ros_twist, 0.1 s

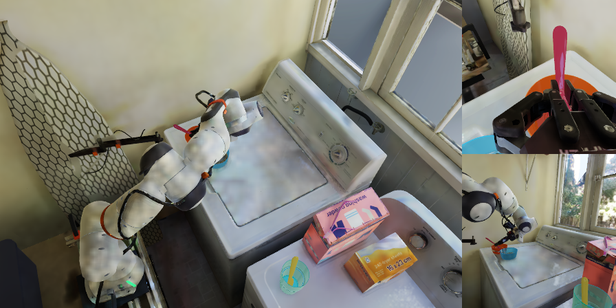R 465 369 66, -70 46 -55, 56 83 -2, 15. Camera 187 -542 1178, 27 53 -80, 89 -46 0

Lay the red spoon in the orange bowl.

twist: {linear: {x: -0.003, y: -0.002, z: 0.003}, angular: {x: 0.03, y: 0.00, z: 0.02}}
gripper: {position: 0.003}
